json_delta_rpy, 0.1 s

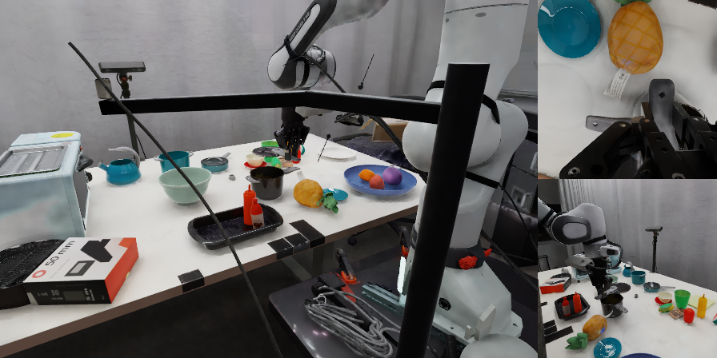R 519 27 152, 0 2 -100, -24 97 2, 26. Camera -338 570 485, 82 -44 -38, -48 -88 0

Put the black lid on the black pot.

{"arm": {"position": {"x": -4.6, "y": 11.7, "z": -4.8}, "rotation": {"roll": 0.2, "pitch": -0.1, "yaw": -1.8}, "grip": 0.00}}
